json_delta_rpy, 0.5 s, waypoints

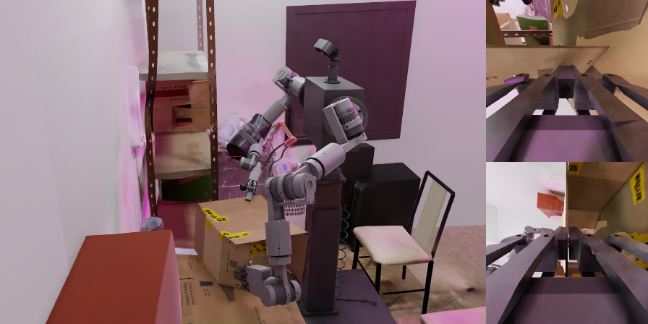R 318 140 286, 25 97 -5, 12 -8 -99, 2. L 393 482 157, 38 -84 -39, -7 40 -92, 0. Camera 514 1774 1060, -10 -93 -34, -99 11 0

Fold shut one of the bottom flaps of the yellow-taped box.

{"right": {"position": {"x": 0.5, "y": -0.5, "z": -2.4}, "rotation": {"roll": 0.0, "pitch": -0.3, "yaw": -0.1}, "grip": 0.00}, "left": {"position": {"x": -10.4, "y": -23.8, "z": 9.6}, "rotation": {"roll": 0.2, "pitch": 0.4, "yaw": -0.8}}}
